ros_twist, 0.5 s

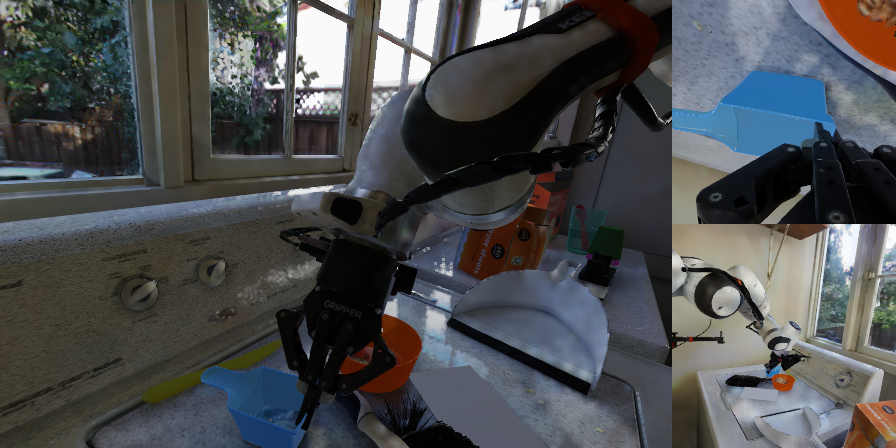R 556 530 43, -18 49 -85, -81 -56 -16, 2. Camera 345 668 300, 78 -57 -26, -58 -81 7

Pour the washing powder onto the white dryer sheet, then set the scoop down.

twist: {linear: {x: 0.001, y: 0.000, z: 0.113}, angular: {x: 0.00, y: 0.00, z: 0.00}}
gripper: {position: 0.000}
